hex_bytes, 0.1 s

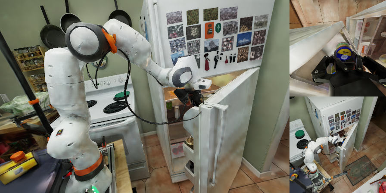R 270 384 577, 21 98 0, -1 0 100, 64. Camera 439, -6 36 93, 99 16 0

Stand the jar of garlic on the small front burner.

800800800800800800BB5
